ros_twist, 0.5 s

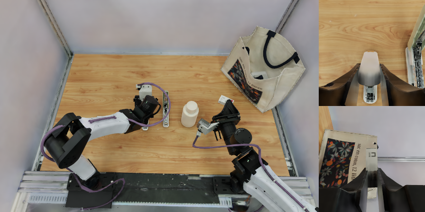R 269 -245 235, 97 22 -1, 1 0 100, 15. L 327 93 96, 82 -1 -57, -2 -100 -1, 29. Camera -174 10 970, 50 2 -86, 2 -100 -1

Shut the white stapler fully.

right_twist: {linear: {x: 0.000, y: 0.000, z: 0.000}, angular: {x: 0.00, y: 0.00, z: 0.00}}
right_gripper: {position: 0.012}
left_twist: {linear: {x: -0.009, y: 0.000, z: -0.004}, angular: {x: 0.00, y: -0.14, z: 0.00}}
left_gripper: {position: 0.018}
